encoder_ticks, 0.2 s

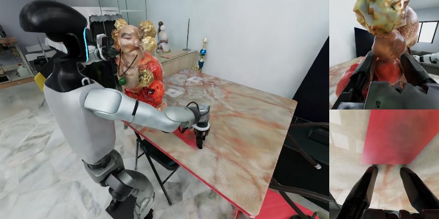R joints -46 -52 34 55 -34 -21 72, 293 -339 335, 1 -12 -99, 99 13 0, 44. L joints -40 71 -12 5 -88 14 -60, 302 117 674, 24 -93 27, -97 -24 1, 43. Camera -192 -468 854, 67 46 -58, 57 -82 0
1524,1454,2438,2671,1663,1813,2865,44,1594,2857,1911,2104,1050,2213,1360,43

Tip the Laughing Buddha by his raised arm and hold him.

1520,1465,2448,2683,1652,1811,2861,45,1629,2866,1939,2136,1032,2192,1331,25
